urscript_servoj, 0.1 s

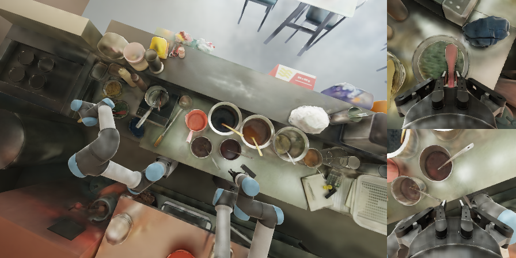R joints -176 -136 131 -85 -89 26, 177 -179 265, 1 2 -100, -37 -93 -2, 34. L joints -124 -57 91 -115 -107 121, 290 875 61, 16 -30 -94, -89 -46 0, 25. Camera 252 135 1257, 12 4 -99, 35 -94 0
servoj([-3.0670, -2.3735, 2.2813, -1.4919, -1.5553, 0.4600]) # right
rq_move(153) # right
servoj([-2.1590, -0.9875, 1.5955, -2.0069, -1.8745, 2.1083]) # left
rq_move(180) # left

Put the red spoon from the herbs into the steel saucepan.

servoj([-2.1635, -0.9890, 1.6042, -2.0128, -1.8753, 2.1038]) # left
rq_move(255) # left
